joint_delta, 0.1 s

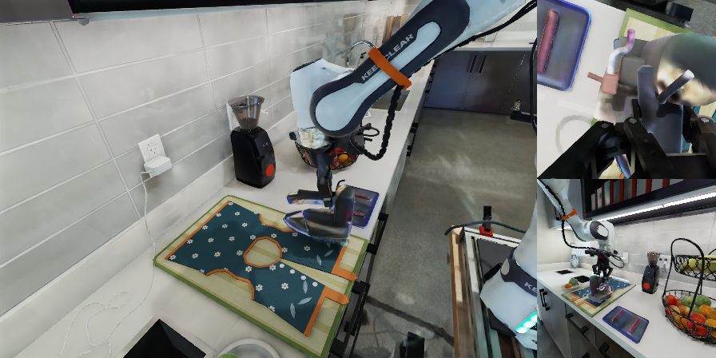R joints 15 0 -18 -134 0 123 -18, 449 -21 163, -19 1 -98, -26 96 6, 36. Camera 301 537 603, 43 -72 -54, -88 -47 -7

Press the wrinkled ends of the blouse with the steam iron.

R517493520531531472646464
